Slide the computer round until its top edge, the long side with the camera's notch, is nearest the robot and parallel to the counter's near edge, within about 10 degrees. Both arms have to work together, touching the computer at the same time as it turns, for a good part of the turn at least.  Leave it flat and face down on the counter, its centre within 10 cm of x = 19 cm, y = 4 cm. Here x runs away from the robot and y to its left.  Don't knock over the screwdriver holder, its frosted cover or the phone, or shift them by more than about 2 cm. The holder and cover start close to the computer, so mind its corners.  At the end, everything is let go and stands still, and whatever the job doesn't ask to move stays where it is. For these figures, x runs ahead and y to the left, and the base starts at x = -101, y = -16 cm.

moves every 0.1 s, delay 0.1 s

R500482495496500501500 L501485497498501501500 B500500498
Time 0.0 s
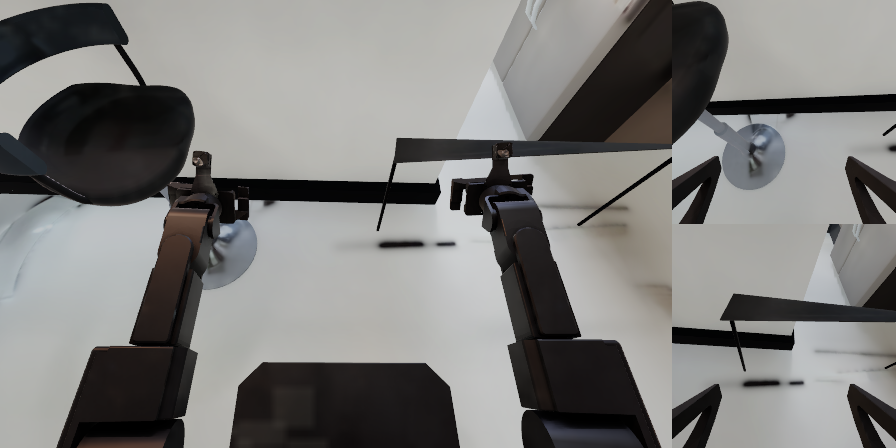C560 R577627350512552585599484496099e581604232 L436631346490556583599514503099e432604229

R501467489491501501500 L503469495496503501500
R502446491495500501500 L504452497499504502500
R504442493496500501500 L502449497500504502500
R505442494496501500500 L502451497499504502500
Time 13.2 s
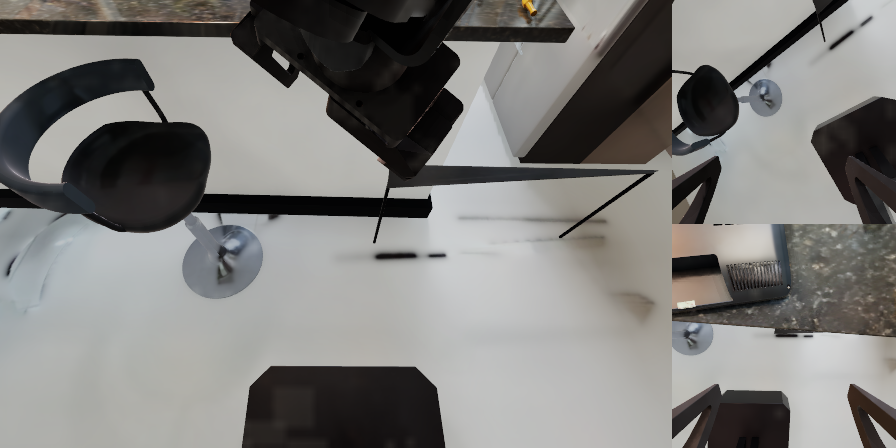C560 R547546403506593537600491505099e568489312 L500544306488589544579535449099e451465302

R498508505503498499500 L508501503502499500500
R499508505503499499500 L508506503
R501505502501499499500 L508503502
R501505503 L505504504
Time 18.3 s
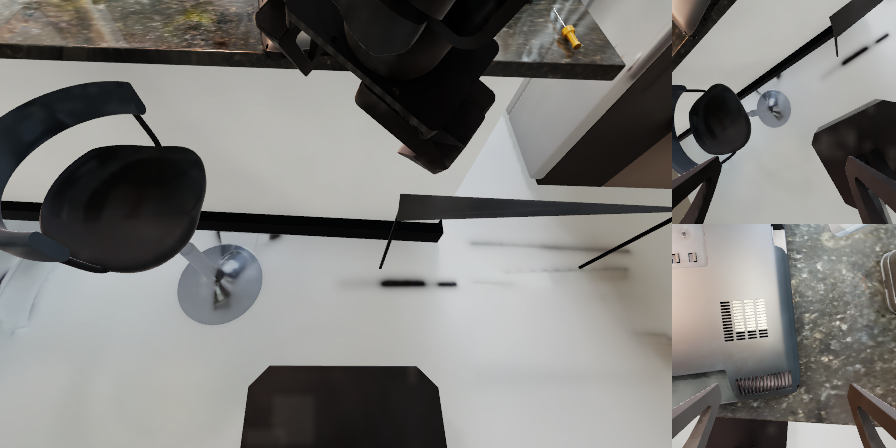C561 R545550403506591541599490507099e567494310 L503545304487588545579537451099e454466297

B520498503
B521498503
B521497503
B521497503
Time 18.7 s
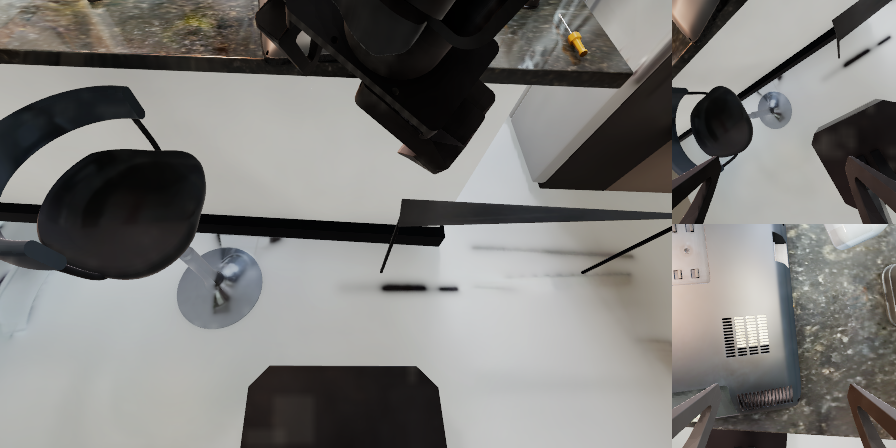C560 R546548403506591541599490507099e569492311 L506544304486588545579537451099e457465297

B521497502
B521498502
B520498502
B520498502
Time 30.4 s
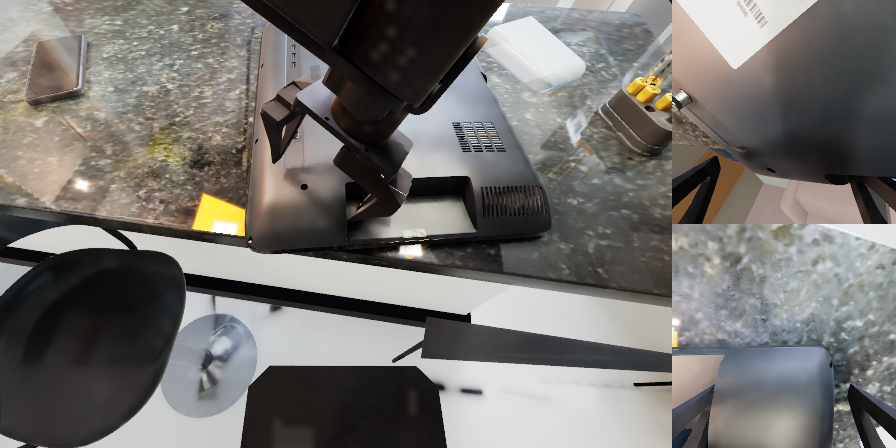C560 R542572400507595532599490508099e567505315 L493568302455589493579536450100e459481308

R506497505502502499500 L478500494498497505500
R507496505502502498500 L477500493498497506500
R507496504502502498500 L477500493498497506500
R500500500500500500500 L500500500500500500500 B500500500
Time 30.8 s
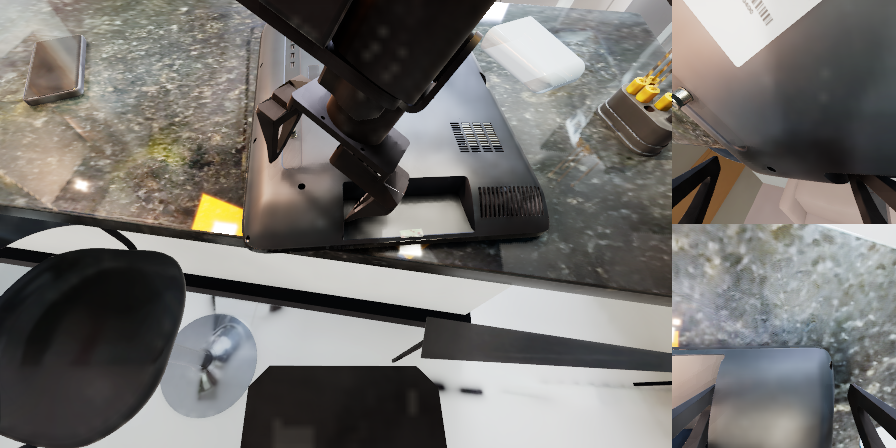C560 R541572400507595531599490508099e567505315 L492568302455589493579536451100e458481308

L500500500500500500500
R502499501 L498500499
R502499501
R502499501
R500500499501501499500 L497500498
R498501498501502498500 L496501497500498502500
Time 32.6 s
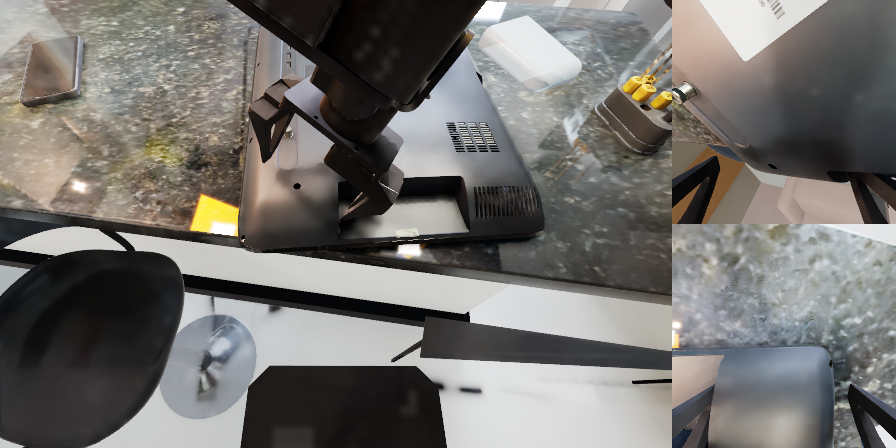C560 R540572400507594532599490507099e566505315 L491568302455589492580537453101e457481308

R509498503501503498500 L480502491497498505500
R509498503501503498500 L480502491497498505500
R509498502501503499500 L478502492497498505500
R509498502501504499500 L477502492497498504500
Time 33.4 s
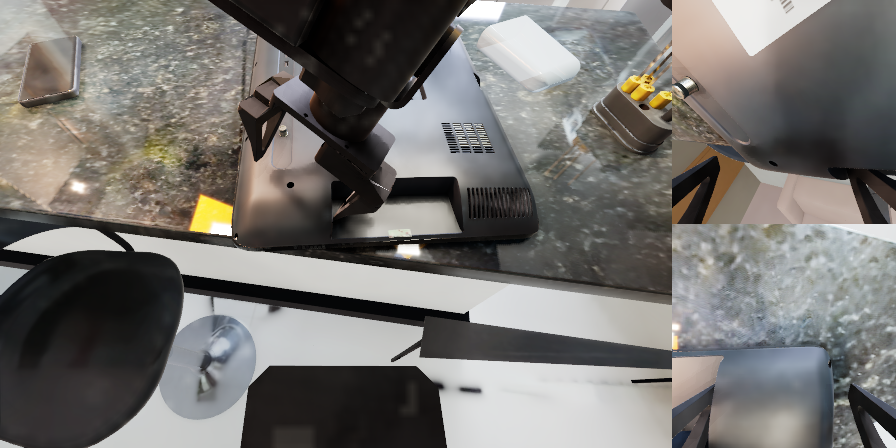C560 R540572399508594532599489505100e565505315 L489567302455589493581537453101e455481308

L505500499
L505501500
L504501501
L504501501
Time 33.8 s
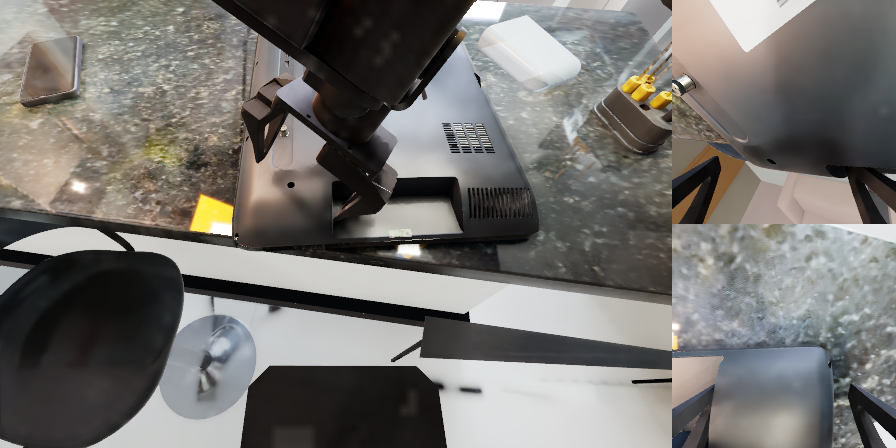C560 R540572399509594532599489505100e565505315 L489567301454589492580537453100e455481308

R500503498 L504503501
R499505495499501501500 L505505502501500498500
R500504496499501500500 L500504500500499499500
R501502499 L494503497498498501500
R502502500500500500500 L492501497
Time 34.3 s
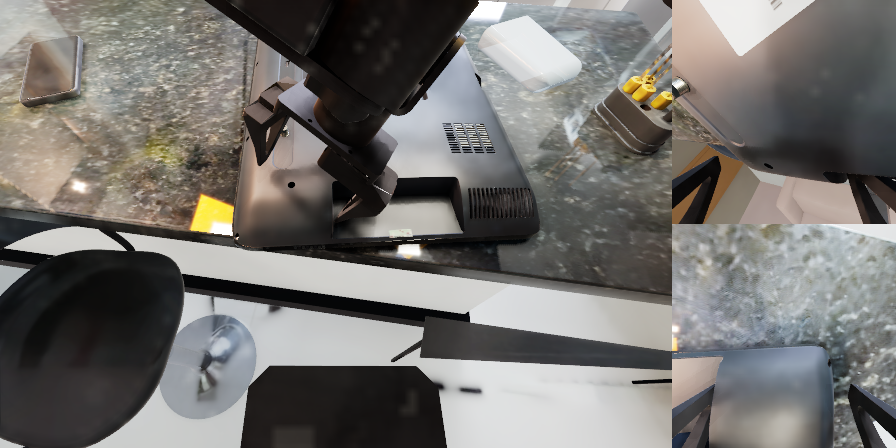C560 R540572399509594532599489503100e565505315 L489568301455589492581537454100e456482309

R503501501 L491500497499498501500
R504501501 L489500497
R504500501500502500500 L488500496498498502500
R505500501 L487500495498498503500
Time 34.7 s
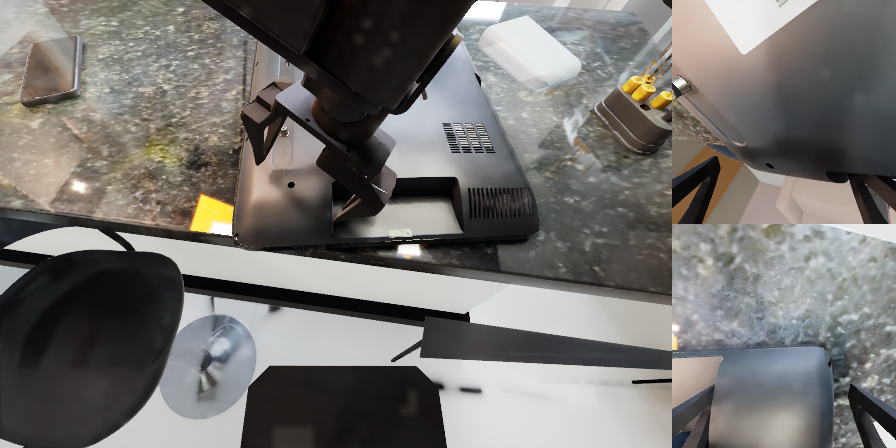C560 R540572399509594532599489504100e565505315 L489568301455589492581537454101e455482309

R505499502 L486501495498498503500
R506499502 L485501495498497503500
R506499502 L485501494498497503500
R506499502 L484501494498497503500
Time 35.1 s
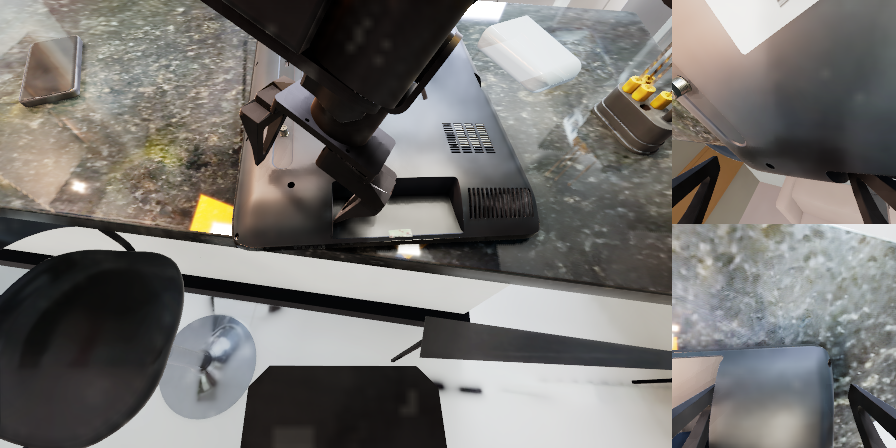C560 R540572399509594532599489504100e565505315 L489568301455589492581537454101e455482309

R506499501501503500500 L483501494498498503500
R507499501501504500500 L482502495498498503500
R506499500501503500500 L482502495498497503500
R507500500500503500500 L480502495498497503500
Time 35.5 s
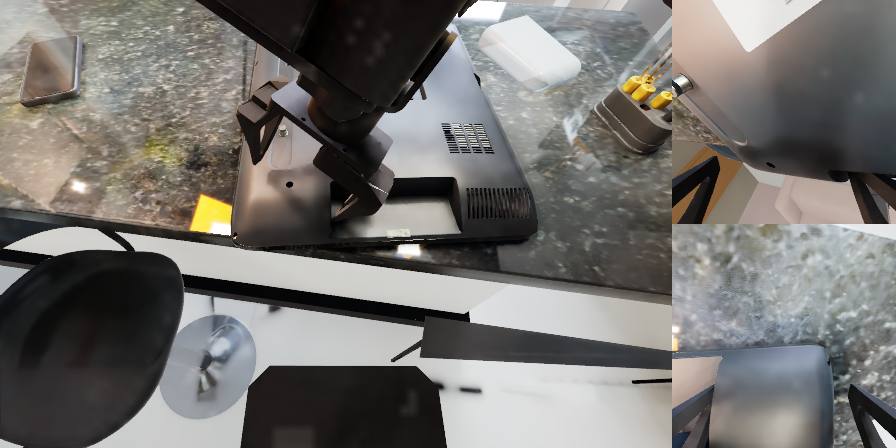C560 R540572399510594532599489502100e565505315 L488568301456589492581536454101e454482309

R507500500500503500500 L480502495498497503500
R507500500500504500500 L480502495498497503500
R506500500500503500500 L480502495498497503500
R506500500501503500500 L480503495498497503500
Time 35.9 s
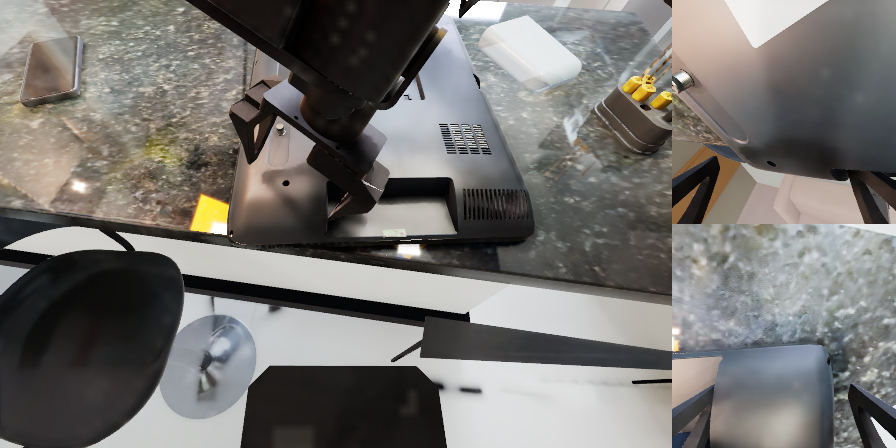C560 R541572399510594531599489500100e565505315 L487568301457590492582536455101e452482309

R508500500501503500500 L480503495498497503500
R509500499500503500500 L480503495499497503500
R509501499500504500500 L479503495499497503500
R510501499500504500500 L479503495499497503500
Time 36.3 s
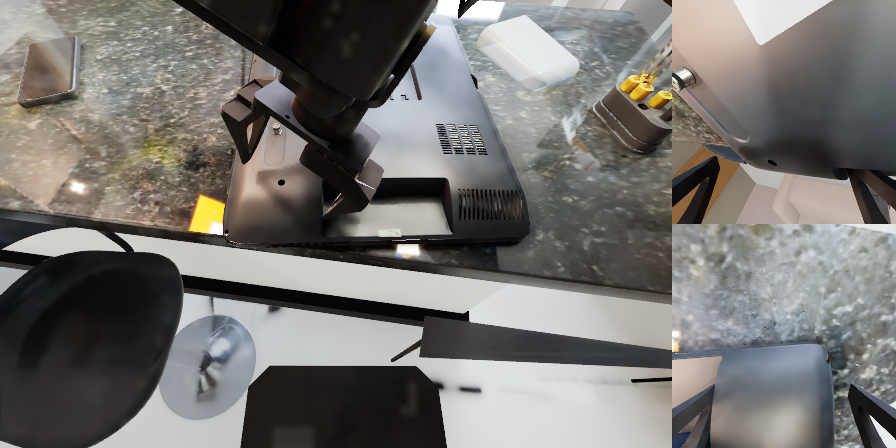C560 R540571398511594532599489498100e565505315 L485568302457590492583535456102e450482308

R509501499500504500500 L479503496498497503500
R509501499500504500500 L480503496498497503500
R509501499500503500500 L480503496499497503500
R510501499500503500500 L479503496499497504500
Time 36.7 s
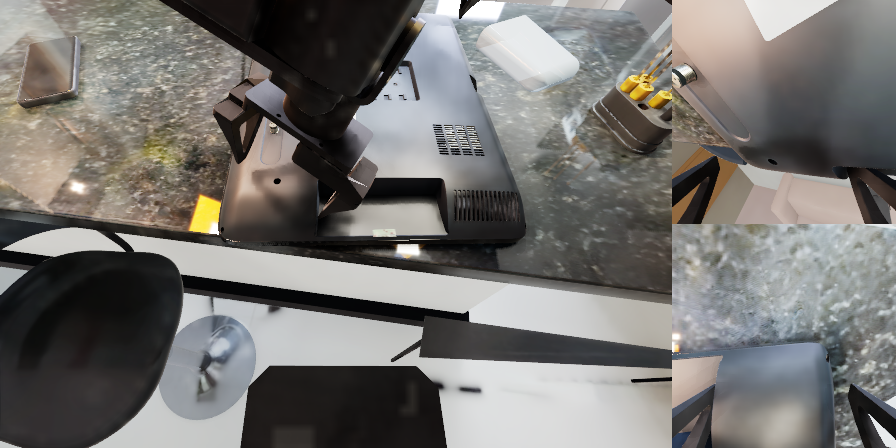C560 R540571398512594532599489495100e565504315 L484568302459591492583534457102e448482308

R510501499500503500500 L479503496499497504500
R500500500500500500500 L500500500500500500500
R500500500 L500500500
L504500499
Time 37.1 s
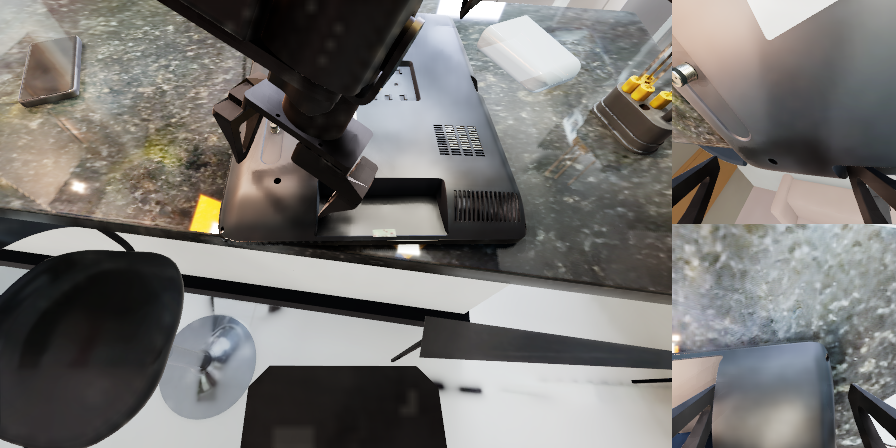C560 R541571398512594532599489494100e565504315 L484568302459591493583534456101e447482308

L504500499
L503500499
hold
hold
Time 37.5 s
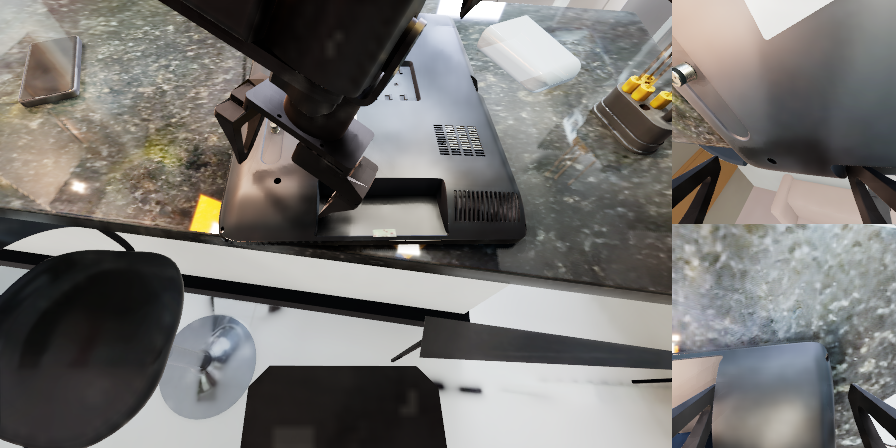C560 R541571398512594532599489494100e565504315 L484568302459591493583534456100e448482308

R497500500 L504500500
R494500500 L506500500
R493504498499498501500 L508502501500500501500
R493508497498496501500 L508504503
R496508497498497501500 L503504503
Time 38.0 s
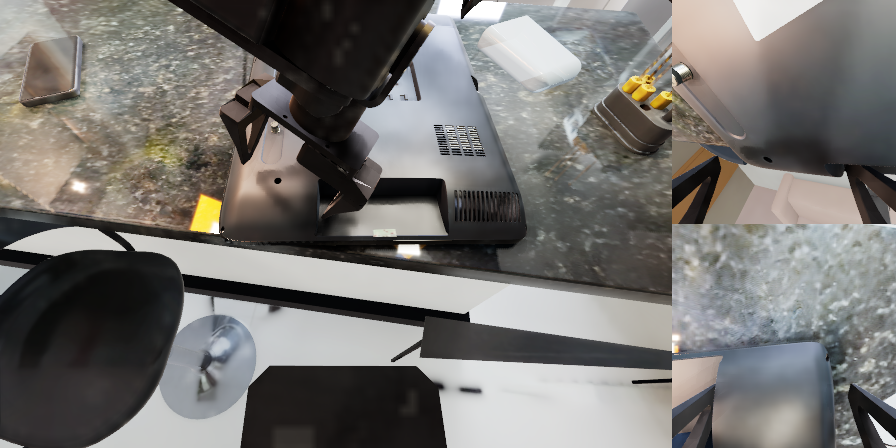C560 R541571398512594532599489495100e565504315 L486567302458590493583535456100e449482308

R500507497 L497503502
R499506497 L495502501
R499506497 L495502500
R500506498 L493502499499499501500
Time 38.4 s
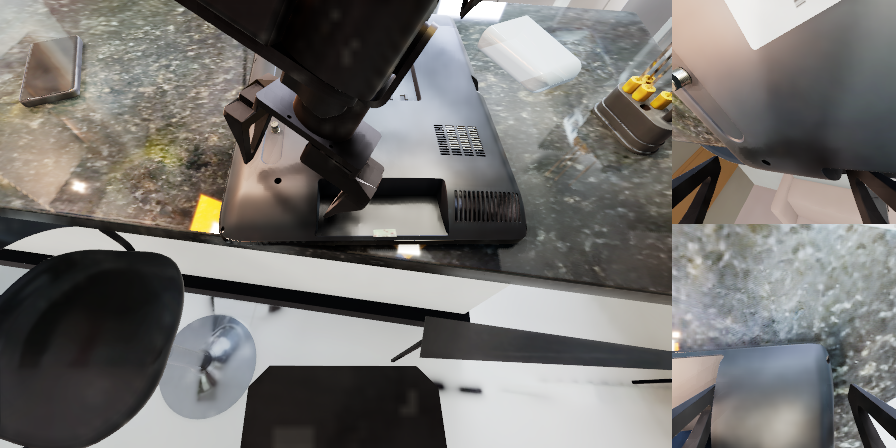C560 R541571398511594532599489497099e566504315 L486568302458590493583535457100e450483309

R501506498 L491501497
R502506499499501500500 L490501497499499502500
R503505500 L490500497
R504505500 L489501496499499502500
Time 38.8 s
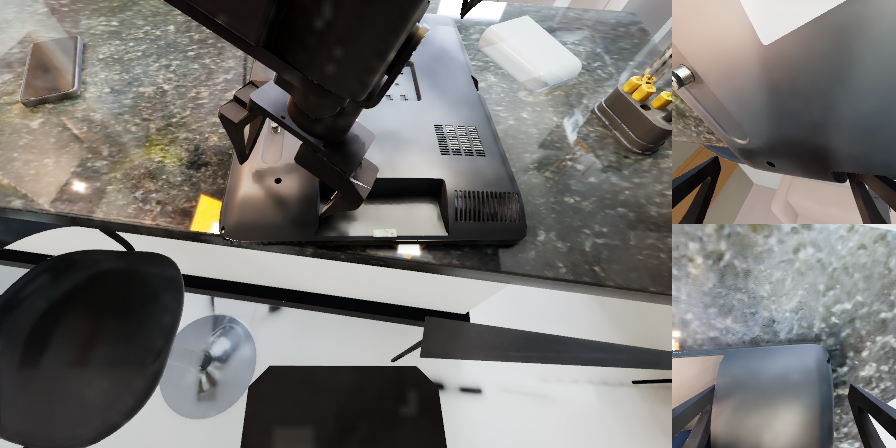C560 R541571398511594532599490497099e566504315 L485568302457590492583535457100e449483308

R504505500 L487501495498498503500
R504505500 L486501494498498503500
R505505501 L486501494498498503500
R505505500500502499500 L485501494498498503500
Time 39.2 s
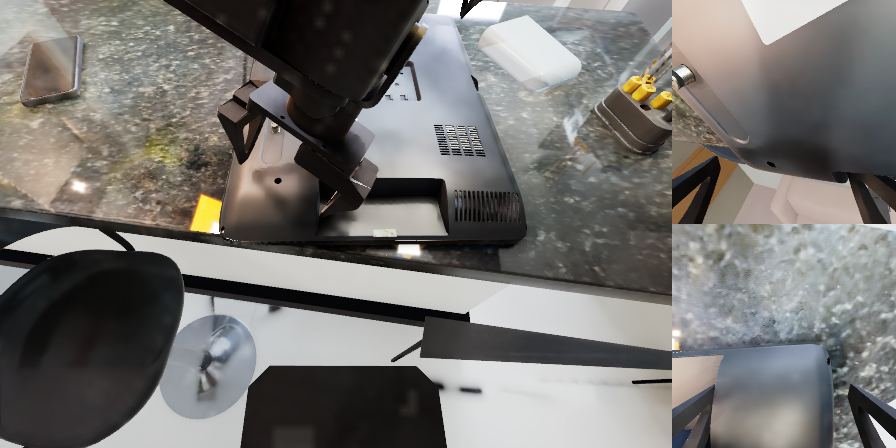C560 R541571398510594531599490498099e566504315 L485568302457590492583535457100e449483308

R505504500500503499500 L484501494498498503500
R505505500 L483501494498498503500
R506505500 L483501494498498503500
R506505499500503500500 L482501494498498503500
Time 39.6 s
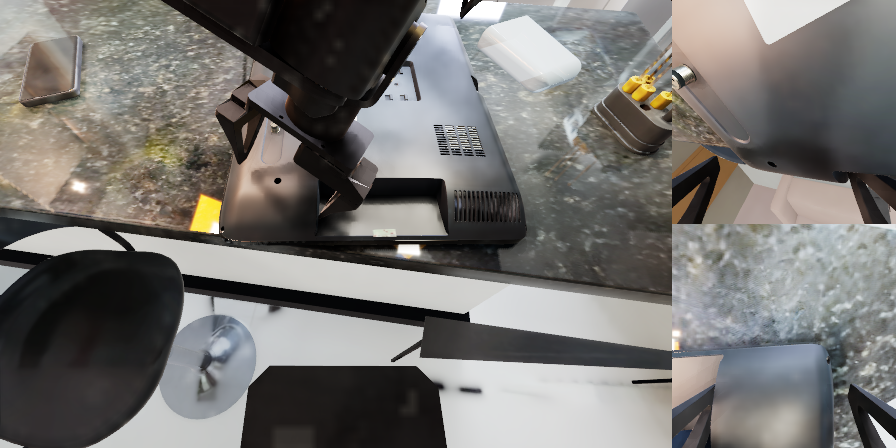C560 R541571398511594531599490497100e566504315 L484568302458590492583535457101e448483308

R506505499500504500500 L481501495498498503500
R506505498500503500500 L480501495499498503500
R506505498499503499500 L479501495499498503500
R507505498499503499500 L479501495499497503500
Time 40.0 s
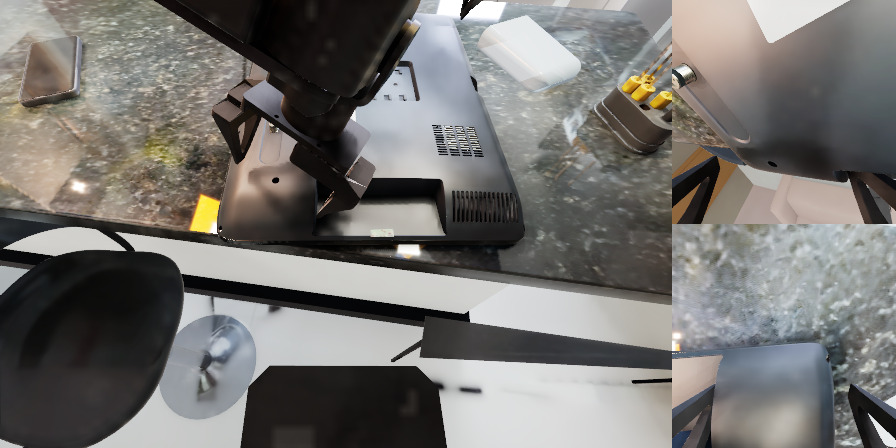C560 R541571397511594531599490495100e566504315 L484568302458591492583534457101e447483308

R507505499500504499500 L479501495499497504500
R507505499500503499500 L480502495498498504500
R507505498499503500500 L480502495498498504500
R507506498499503500500 L478502496499497504500
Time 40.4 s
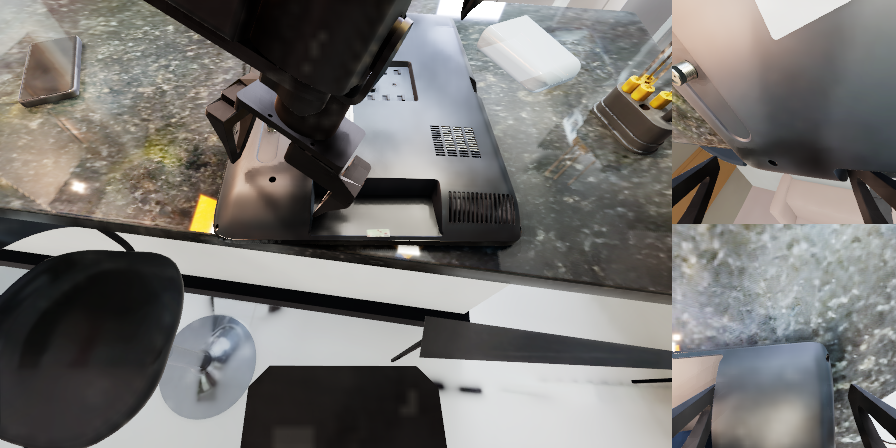C560 R541571397512594531599490493100e566504315 L483568302459591492584534457101e446483308

R507505498500503500500 L477502496499497504500
R507506498500503499500 L477502496499497504500
R508506498499503499500 L478502496499497504500
R500500500500500500500 L500500500500500500500
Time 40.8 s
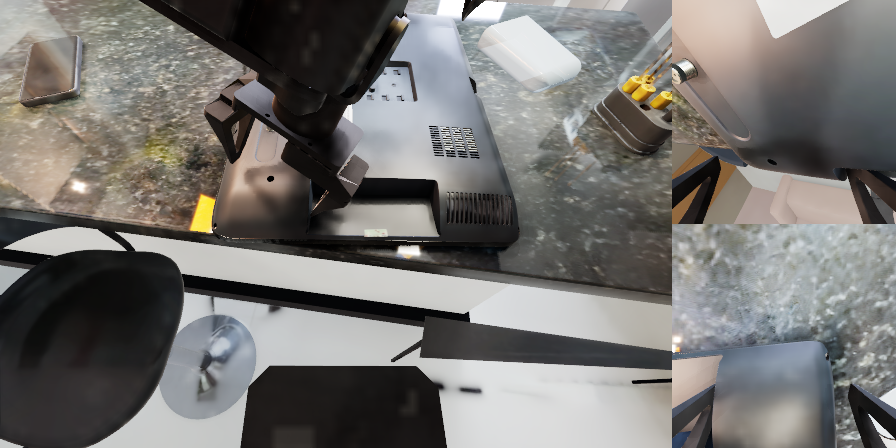C560 R541571397513594531599489491100e566504315 L482568302459591493584534457100e445482308

R500500500 L500500500
L504500499
L504499499
L503500499
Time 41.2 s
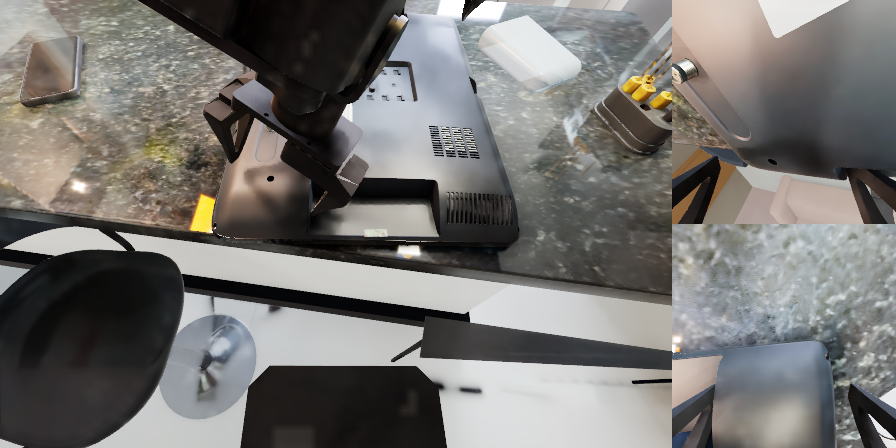C560 R541571397513594531599489491100e566504315 L482568302459591493584534457100e445482308

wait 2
R497500500 L504500500
R493500500 L506500500
R493504498499498500500 L507502501500501500500
R492508497498496501500 L507504502500501501500
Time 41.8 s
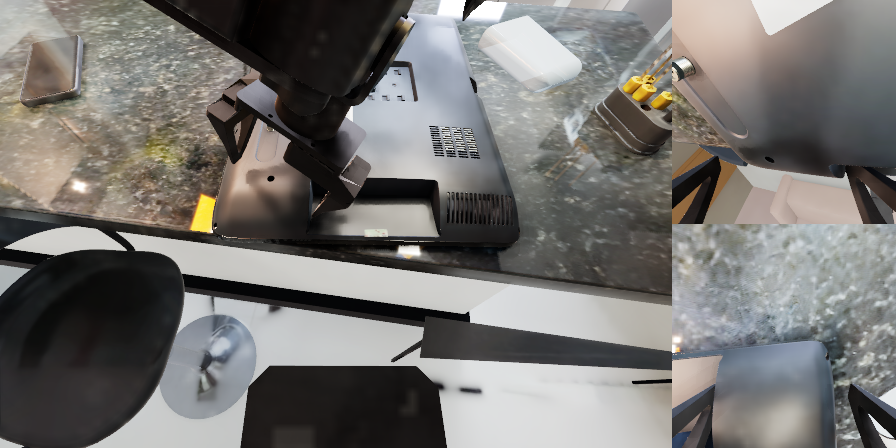C560 R541571396513594531599489491100e566504315 L483568302459591493583534457100e446482308

R495508497498497501500 L502503502
R499507497 L497503501
R499507497 L494502501
R499507497 L495502500
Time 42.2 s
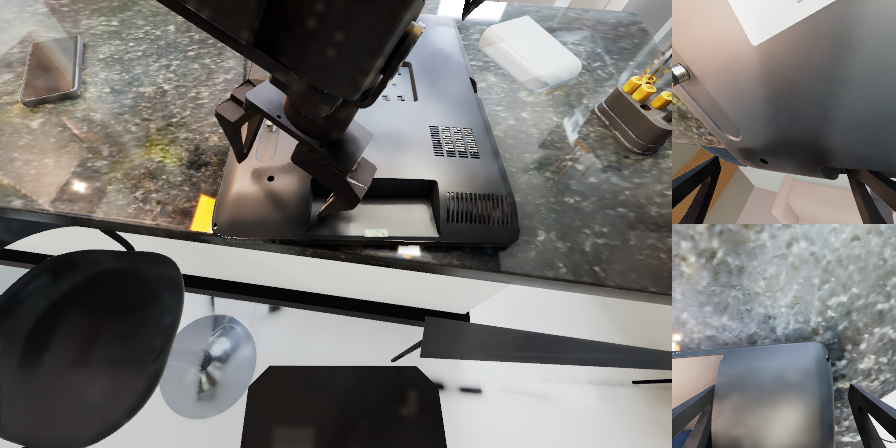C560 R541571397512594531599490493100e566504315 L484568302458591494583535456100e448482308

R500506498 L492501499500499501500
R501506498499500500500 L490501497499499501500
R502506499 L489501497499498502500
R503506500499501499500 L489500498
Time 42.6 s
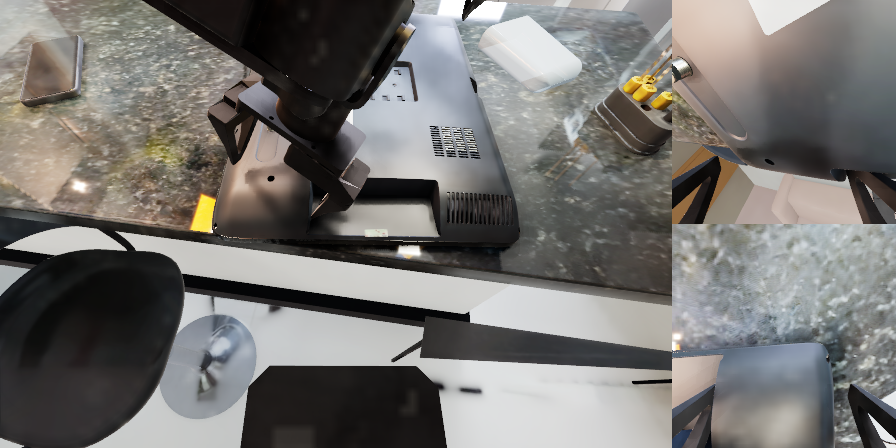C560 R541571397512594531599490493100e567504315 L482568302458590493583535457100e447482308

R504505500 L487500497499498502500
R505505501 L486501496499497503500
R505505501 L485501496499497503500
R506505501500503499500 L484501496499497503500
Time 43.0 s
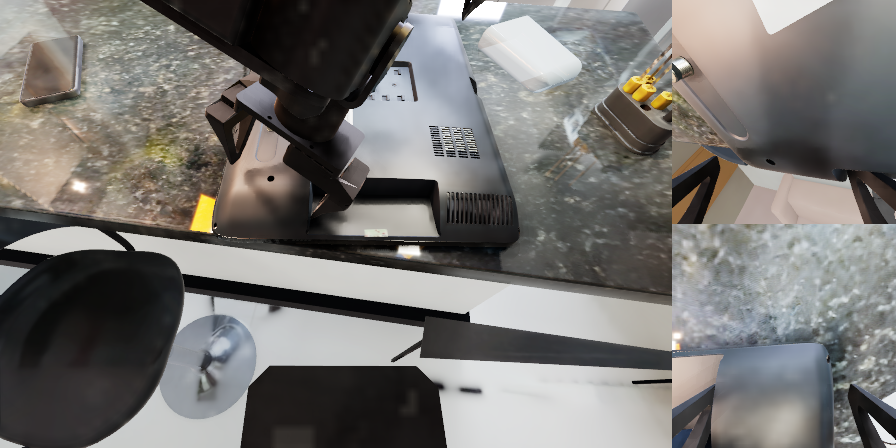C560 R541571397511594531599490494100e567504315 L482568302458590493583535457101e446482308

R506505500500503499500 L483501496499497503500
R506505500 L483501496499497503500
R506506499 L482501496499497503500
R506506499500503499500 L481501497499497502500
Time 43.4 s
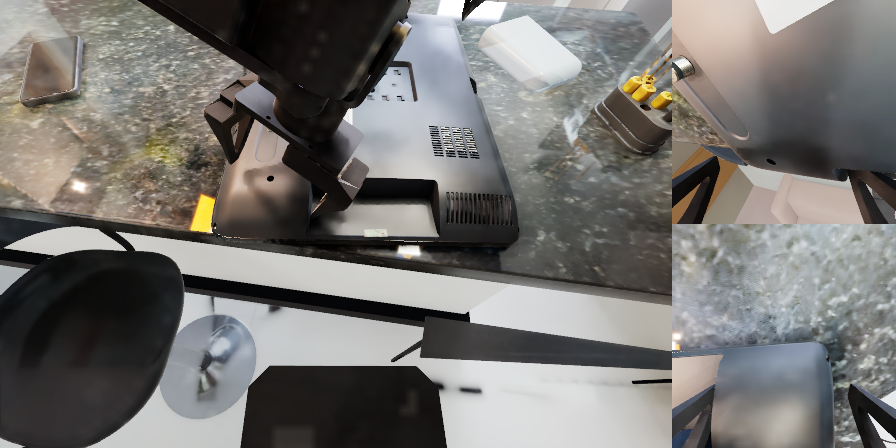C560 R541571397512594531599490493100e566504315 L482568302458591493583535457101e446482308

R506505499499504499500 L480501497499497502500
R507506499499503500500 L480501497499497503500
R506505500500503500500 L481502496499497503500
R507506499500503499500 L481502497499498503500
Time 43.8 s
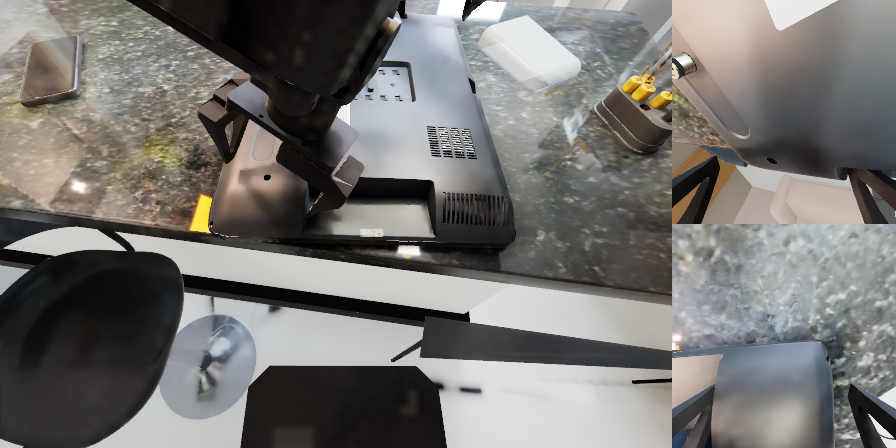C560 R541571396512594531599490492100e566504315 L481568302459591493584534457101e444482308

R507506499499503499500 L480502497499497503500
R507506499499503500500 L480502497499497504500
R507506499499503500500 L479502497499497504500
R507506499499504500500 L479502497499497504500
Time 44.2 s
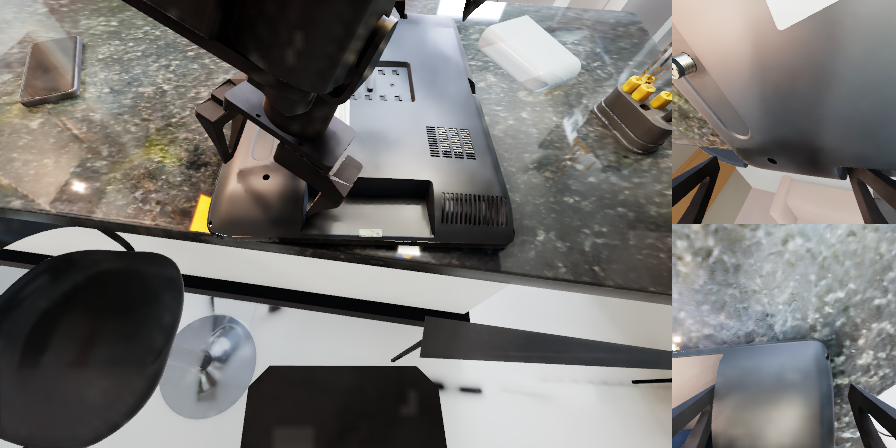C560 R541571396513594531599490491100e566504315 L480568302460591493584533457101e443482308

R507506499499504499500 L478502498499497504500
R500500500500500500500 L500500500500500500500
L500500500
hold
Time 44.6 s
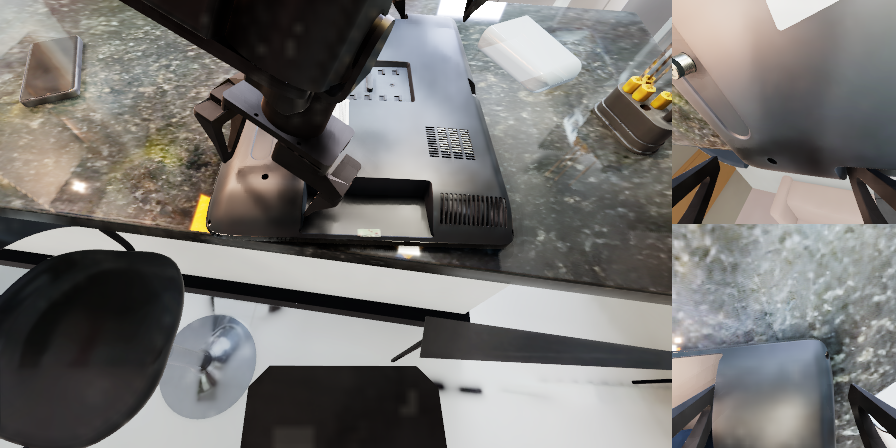C560 R542571396513594530599490489100e566504315 L480568303460592493584533457101e442482307

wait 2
R500504499 L500501501500501500500
R499508497499498500500 L502502502
R500508498 L496501500500500502500
R502507499499500500500 L490501499499498503500
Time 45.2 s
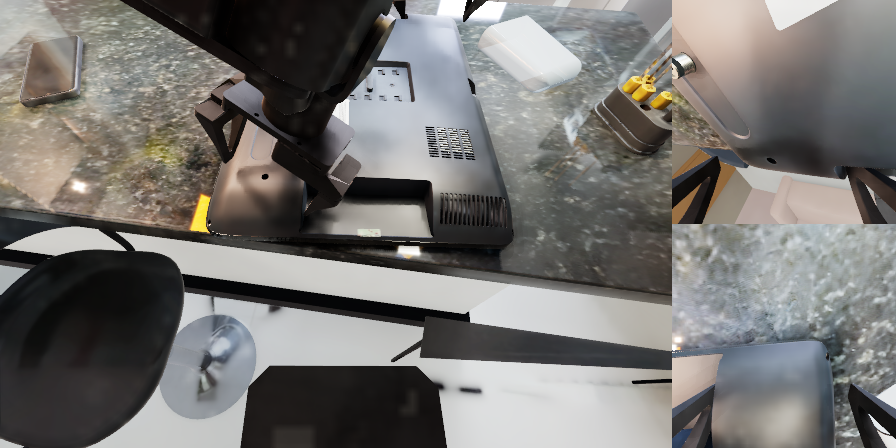C560 R542571396512594531599490490100e567504315 L480568303460592493584533457100e443482308

R502507500 L487501498499498503500
R503507500499502499500 L485501498499497504500
R504506501 L483501497499497504500
R505506501 L482501497499497504500
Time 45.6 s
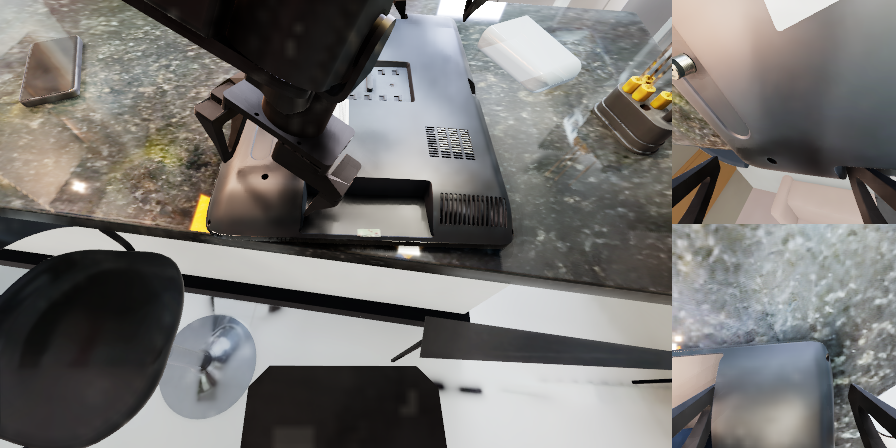C560 R542571396512594531599490491100e567504315 L480568303460591493584533456101e443482307

R505506501 L481501497499497504500
R505506500500503499500 L479501497499497503500
R505506499500504499500 L478501498499497503500
R505507498499504499500 L477501498500497503500
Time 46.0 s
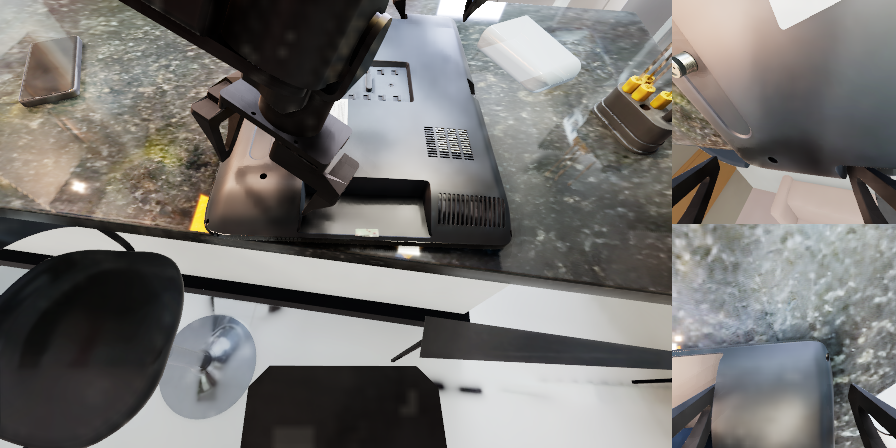C560 R542571396513595530599490490100e567504315 L479568303460592493584533457101e442482307

R505507498499504499500 L478501498500497503500
R505507498499505499500 L478502498500497503500
R505507497499505500500 L477502498500497502500
R504507497499504500500 L477502498500497502500
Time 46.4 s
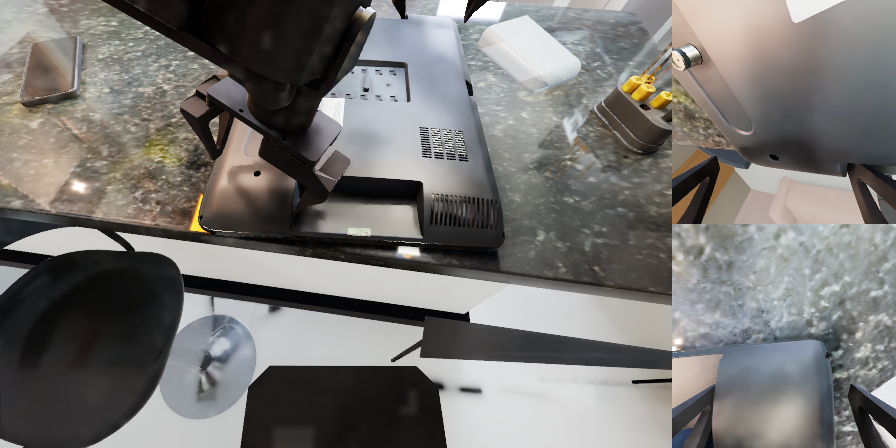C560 R542571395514595529599490487100e566504315 L477567303461592493584533457102e439481307

R500500500500500500500 L500500500500500500500 B500500500
R500500500500500500500 L500500500 B500500500
L505500499
L504501499
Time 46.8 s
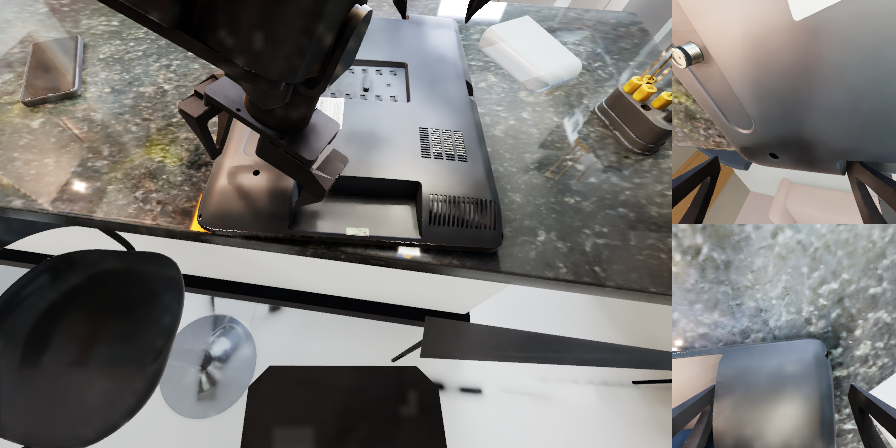C560 R542571395514595529598490485100e566504315 L477567303462592494585532458100e438481306

L503501499
hold
hold
R499505498499499500500 L503503502500502500500
R498510496498499501500 L504506504500503499500
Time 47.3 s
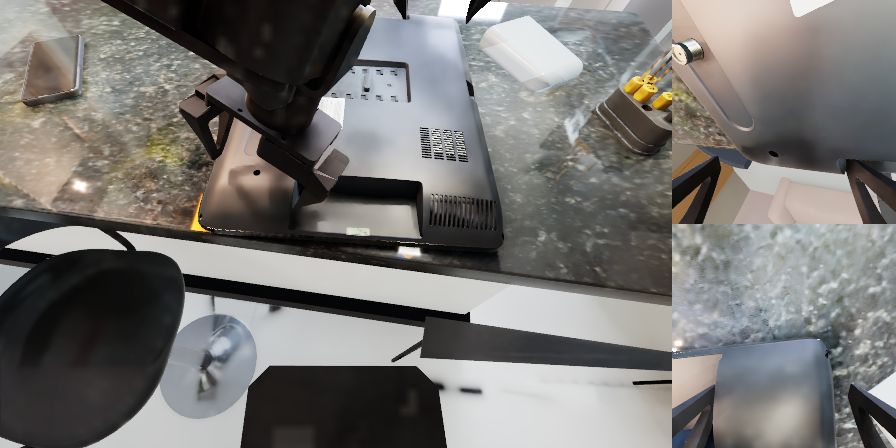C560 R542571395515595529598490484100e566504315 L478567303461592494584533458100e439481306

R499509497 L497506502500501500500
R500509498499500500500 L489505500499498502500
R501508499 L486505498499497503500
R501508500 L484504497499496503500
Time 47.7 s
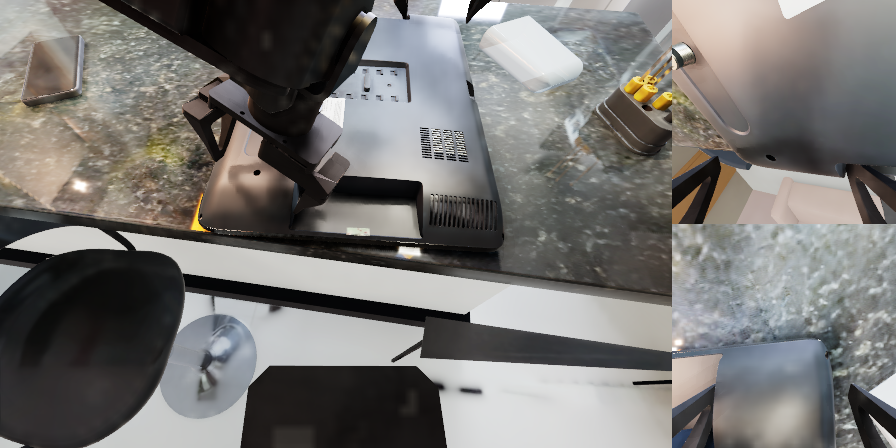C560 R542571395514595529598490485100e566504315 L478568303461592494584533456100e440481307

R502508500 L483504497499496503500
R503507500 L482504497499497503500
R503507500499502500500 L481504497499497503500
R504507499499503499500 L480504497499496503500
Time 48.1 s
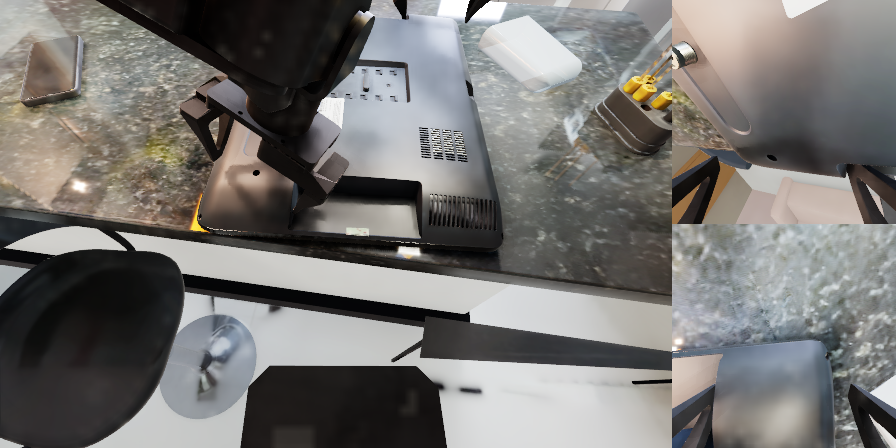C560 R542571395514595529599490486100e566504315 L477568303461592493584533457101e439481307

R504507499499504499500 L479505498499496503500
R504507498499504500500 L478505498499496503500
R505508498499504500500 L477505498499496503500
R505507498499504500500 L476505498500496503500
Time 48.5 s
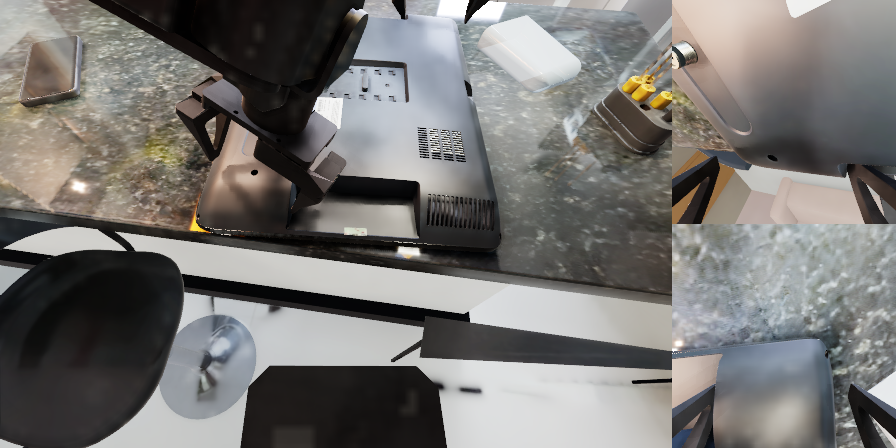C560 R542571395515595529598490484100e566503315 L476568303462592493584532457102e438482306

R505507497498504500500 L475505498500496503500e481506497
R500500500500500500500 L500500500500500500500
R500500500500500500500 L500500500500500500500
hold
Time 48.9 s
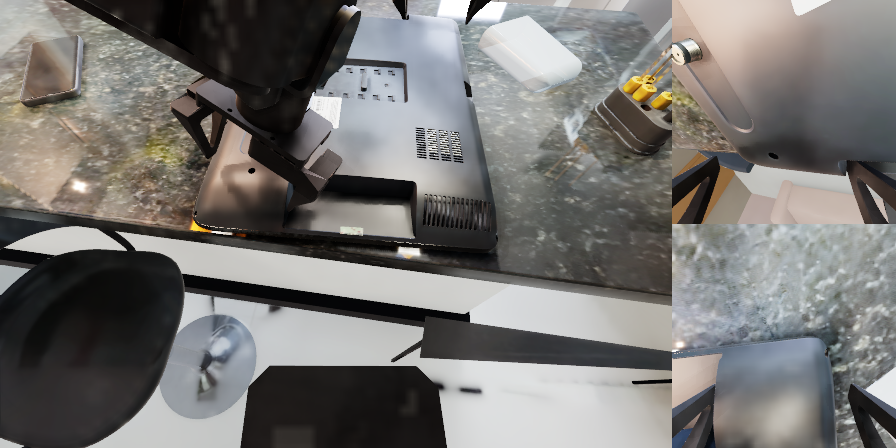C560 R542571394515595528598490482100e566503315 L476567304462593495584532456101e436482306

hold
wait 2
R497501500 L501501500
R495501500 L504501500
R494506498499499500500 L505505502
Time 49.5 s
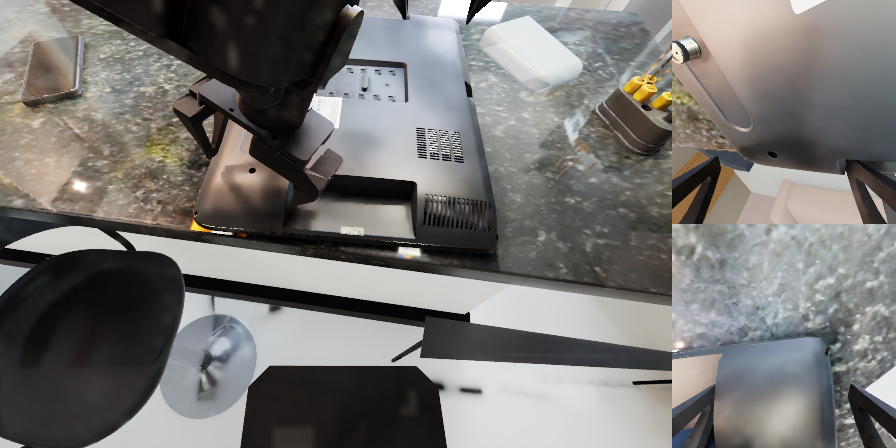C560 R542571394515595528598490481100e566503315 L476567304462592494584532457100e436482306

R493510496 L506508505501501499500
R496510496 L501507504
R499510496 L495505502
R499509496 L495502502
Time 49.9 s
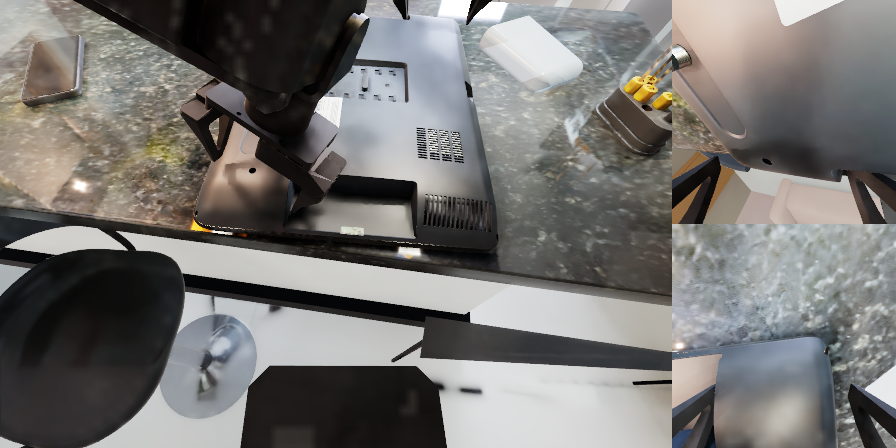C560 R542571394515595528598490481100e566503315 L477569304461592494584532457100e438483307

R500509496 L496501502
R501508497 L495500502501499500500
R502508498 L493499501
R502509498 L491499501501498500500
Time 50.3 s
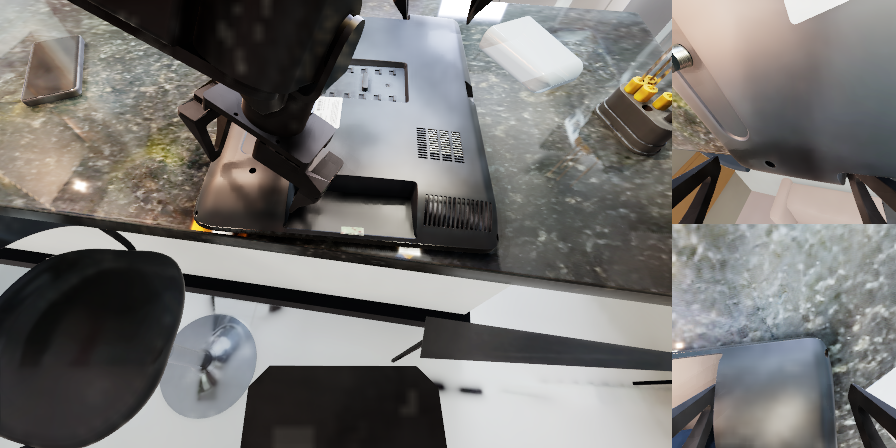C560 R543571394515595529598490482100e566503315 L476569304462592494584532457100e437483307

R503509498 L488498501501497501500
R504508499498501500500 L487498500501497501500
R505508499 L487498500501497502500
R505507499499503499500 L486498501501497502500
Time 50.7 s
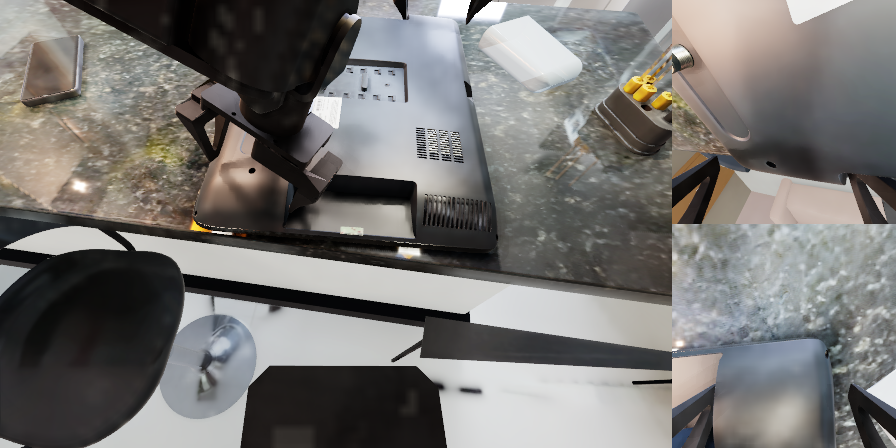C560 R542571394514595528598490483100e566503315 L476569304462592494584532457101e436483307

R505507499499503499500 L485497501501497502500
R505507499499503500500 L484498501501497501500
R505508498499503500500 L484498502502497501500
R505507498499504500500 L483498501502497501500
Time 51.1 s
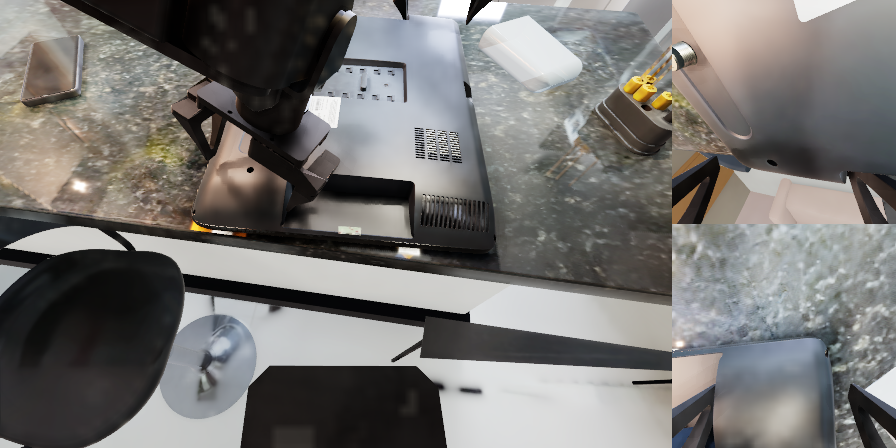C560 R542571394515595528598490482100e566503315 L475569304462592494585531457101e435483306

R505507497498504499500 L483499502502497501500
R505508497498504499500 L482499502501497501500
R505508498499504499500 L483499502501497501500
R505508497499504500500 L482500502502497501500
